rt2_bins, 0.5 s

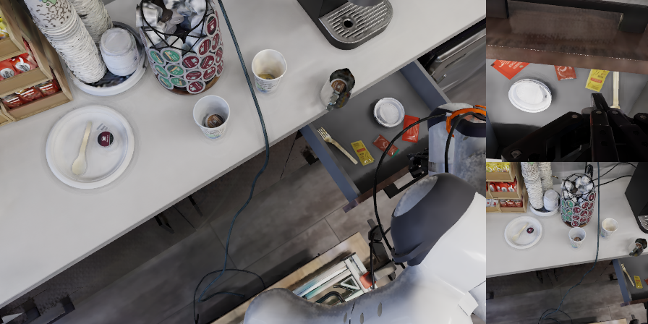R 212 -517 -3, 40 3 -92, -12 99 -2, 0. Camera 163 25 1086, 23 -13 -96, -49 -87 0

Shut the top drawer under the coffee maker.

0 93 98 115 129 121 120 255
